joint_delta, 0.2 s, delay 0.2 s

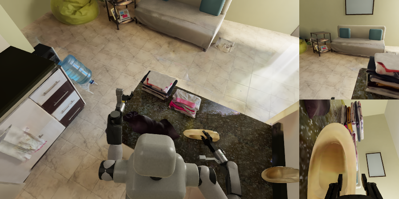R joints -63 34 38 -114 -45 -41 -15, 307 -342 90, 89 45 -9, 15 -10 98, 40. L joints -10 8 -2 -116 -7 50 -6, 574 234 174, 96 -10 -26, -10 -99 1, 70. Camera -97 38 1135, 54 1 -84, 6 -100 2

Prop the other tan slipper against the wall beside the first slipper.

R503501496500502501500460
